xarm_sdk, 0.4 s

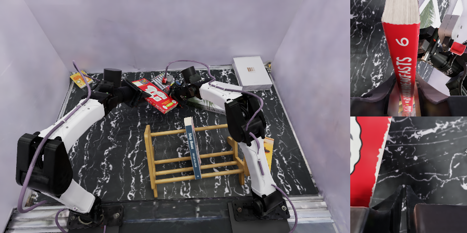R 473 11 46, 21 73 -65, 94 -34 -8, 3. L 416 110 187, 66 -44 -62, 39 -51 77, 17. Camera -119 4 830, 56 -1 -83, -4 -100 -2
right.set_servo_cartesian([473.4, 10.6, 45.8, -172.7, -49.4, 64.6])
right.set_gripper_position(31)
left.set_servo_cartesian([415.9, 110.2, 187.4, 128.7, -9.6, 48.9])
left.set_gripper_position(154)

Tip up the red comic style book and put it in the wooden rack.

right.set_servo_cartesian([489.4, -3.6, 78.3, -180.6, -51.9, 70.3])
right.set_gripper_position(27)
left.set_servo_cartesian([412.3, 113.9, 202.7, 131.2, -16.0, 50.6])
left.set_gripper_position(24)
